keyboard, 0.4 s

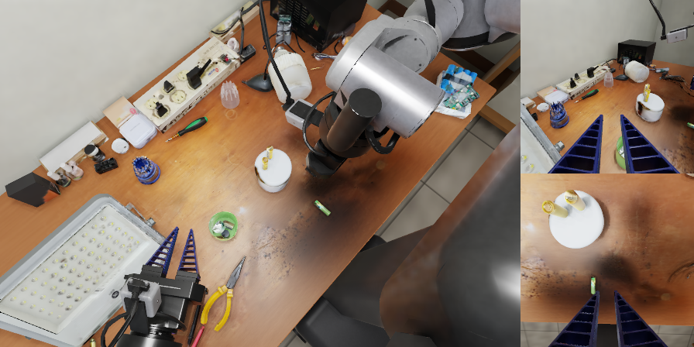R 130 595 235, -9 99 7, 66 1 75, 21. L -130 532 88, 15 15 98, 99 -1 -15, 24. Camera 720, 0 94 34, 100 0 0

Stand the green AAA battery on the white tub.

R> d6 f36 s31 k3 e2 l3 x1 L> f1 x1
